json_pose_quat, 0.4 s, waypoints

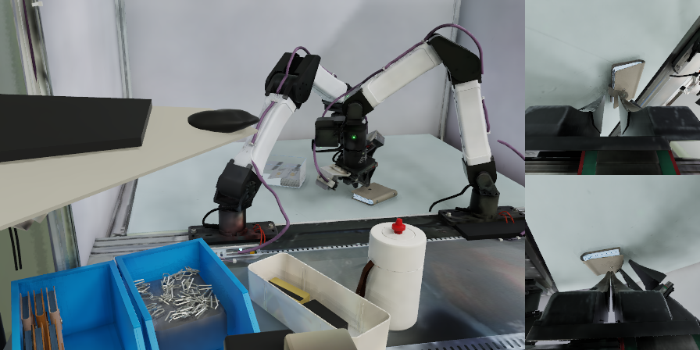R 170 -64 48, 26 -16 -95, 86 49 16, 0. L 228 -73 33, -33 -41 -85, -71 -48 51, 25. Camera -1033 393 534, 93 -14 -35, -15 -99 0
{"right": {"position": [0.170, -0.064, 0.048], "rotation": [0.156, 0.506, 0.849, -0.001], "gripper": 0.000}, "left": {"position": [0.228, -0.073, 0.033], "rotation": [0.268, 0.860, -0.432, -0.055], "gripper": 0.025}}

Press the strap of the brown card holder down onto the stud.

{"right": {"position": [0.177, -0.079, 0.060], "rotation": [0.165, 0.504, 0.848, 0.010]}, "left": {"position": [0.223, -0.073, 0.021], "rotation": [0.264, 0.859, -0.434, -0.060], "gripper": 0.024}}
